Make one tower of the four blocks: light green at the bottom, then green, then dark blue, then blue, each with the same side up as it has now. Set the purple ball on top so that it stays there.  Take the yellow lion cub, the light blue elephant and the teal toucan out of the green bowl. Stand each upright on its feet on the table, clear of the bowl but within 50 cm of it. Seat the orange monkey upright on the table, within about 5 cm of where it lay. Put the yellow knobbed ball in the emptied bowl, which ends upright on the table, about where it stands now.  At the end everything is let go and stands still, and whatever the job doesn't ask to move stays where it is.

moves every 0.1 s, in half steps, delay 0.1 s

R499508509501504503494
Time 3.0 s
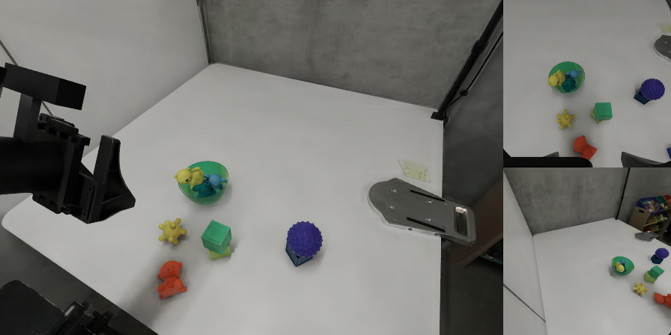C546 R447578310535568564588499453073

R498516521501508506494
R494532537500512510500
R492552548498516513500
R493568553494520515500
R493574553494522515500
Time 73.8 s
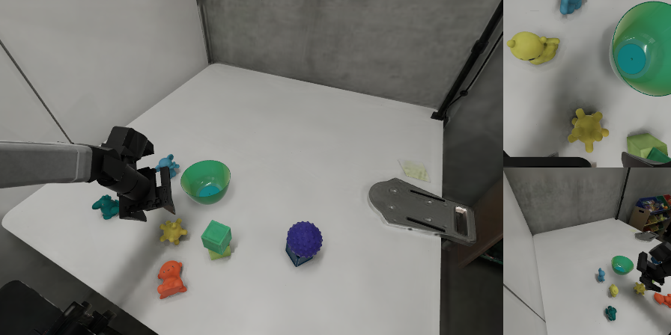C546 R438640342510592539598483515074

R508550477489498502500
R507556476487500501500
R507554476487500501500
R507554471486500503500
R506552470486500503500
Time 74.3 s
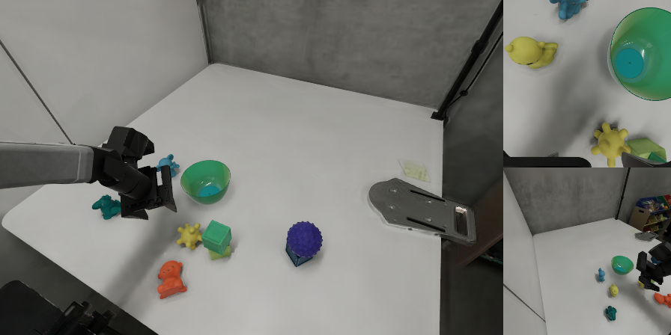C546 R439641343510591540597483515074

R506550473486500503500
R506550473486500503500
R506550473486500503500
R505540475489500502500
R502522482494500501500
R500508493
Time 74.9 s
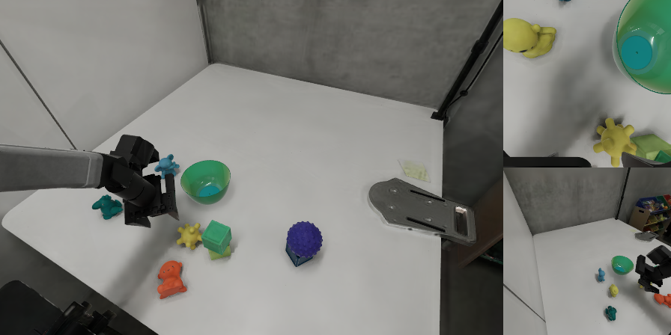C546 R439646340509593535598485515074

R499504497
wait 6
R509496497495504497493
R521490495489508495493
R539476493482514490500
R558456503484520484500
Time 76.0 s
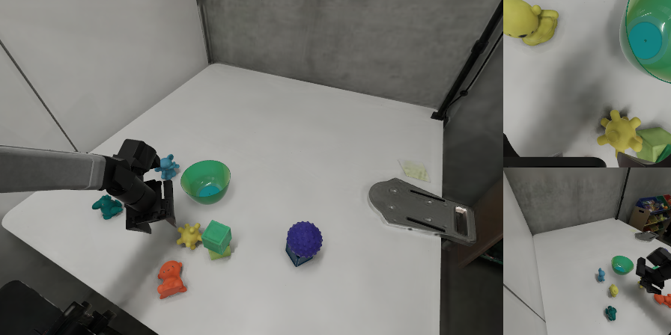C546 R439648336508596528598487516065

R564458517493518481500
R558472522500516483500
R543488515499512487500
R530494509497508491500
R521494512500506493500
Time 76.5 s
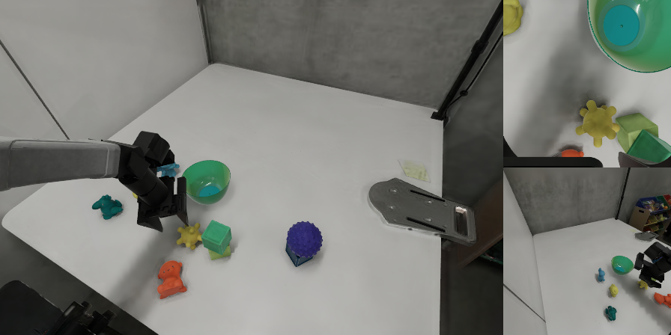C546 R448646336515597519598483510066

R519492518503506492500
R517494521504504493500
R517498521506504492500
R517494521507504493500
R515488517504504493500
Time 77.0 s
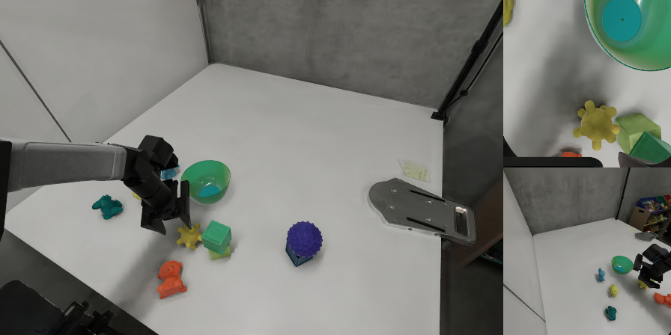C546 R449649336516597518598482510066

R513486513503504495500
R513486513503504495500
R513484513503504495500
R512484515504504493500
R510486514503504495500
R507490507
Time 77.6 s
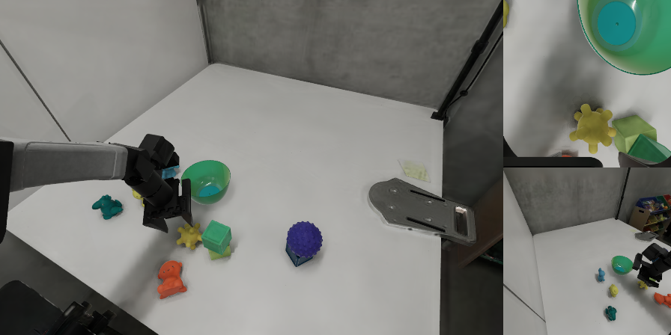C546 R450648337518597519598480509066

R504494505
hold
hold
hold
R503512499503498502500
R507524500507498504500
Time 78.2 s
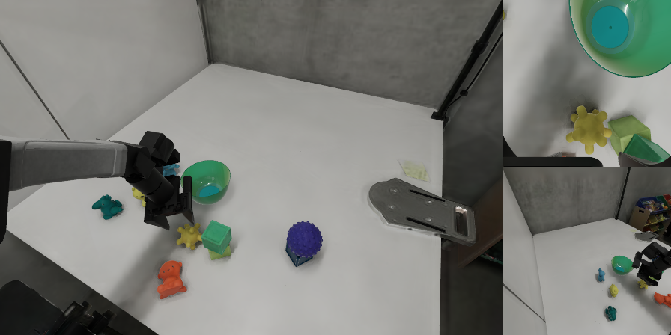C546 R451647339519596520598479507066

R512544501507498504500
R506564492500496507500
R497578486494494508500
R492578487493492507500
R491566492496492507500
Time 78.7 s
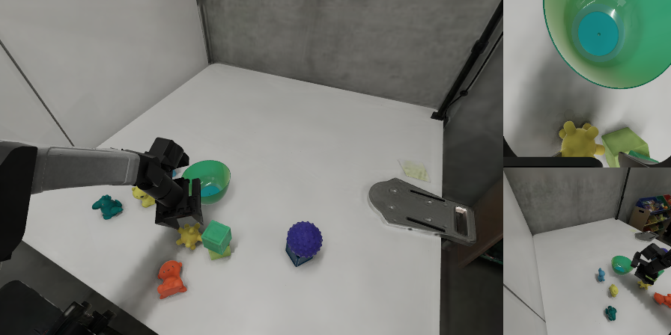C546 R455652342521594526597477504066

R490576486492494509500
R494580474487496505500
R499578463482496502500
R501540477490496500500
R502506494
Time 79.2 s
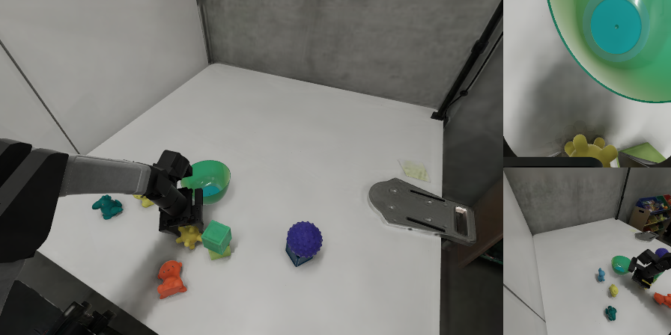C546 R454663342516596523598482506066

R503496499501496498493
R501496498501496498493
R501496498501496498487
R501498498501496498487
R499498497498496499487
